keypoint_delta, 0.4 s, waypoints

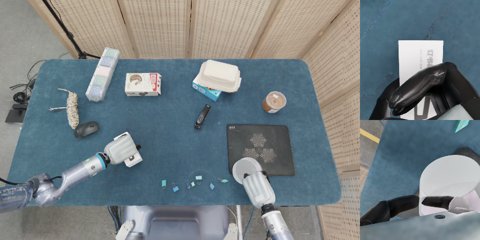R 288 773 32, 34 92 20, -52 0 85, 1, tips 5 101 102, -10 110 137, -18 87 88, -34 86 78, -50 86 70. L -213 790 161, -10 98 18, 87 0 50, 53, tips -8 91 121, 4 134 142, 15 84 91, 30 86 78, 46 87 67. Camera 851, 0 94 34, 100 0 0

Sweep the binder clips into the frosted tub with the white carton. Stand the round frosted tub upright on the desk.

R476502443495501506499501498t500500500i500500500 L525501446471500476545499532t500499501i500500500
